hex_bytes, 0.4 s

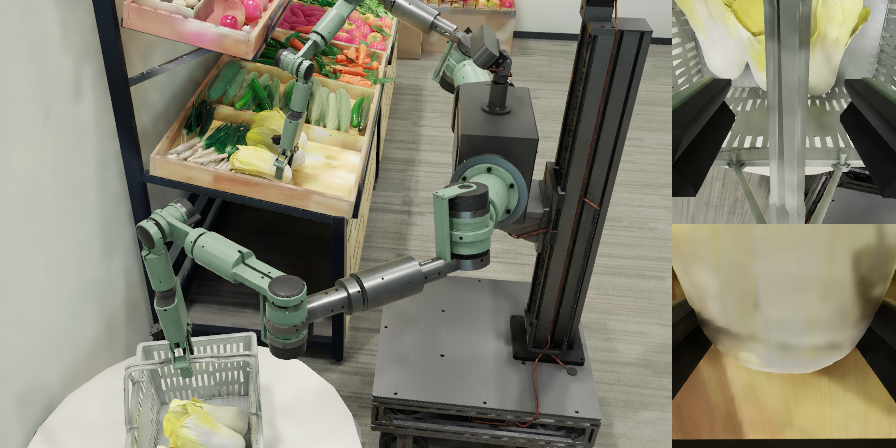R -161 1102 1891, -24 97 -2, 27 9 96, 67. L -311 1093 1084, 10 100 1, -13 0 99, 52. Camera 1407, 0 56 83, 100 0 0

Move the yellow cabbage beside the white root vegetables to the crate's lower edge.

6F181E71E8607C7637A6179F7E76368017FE7F94BB
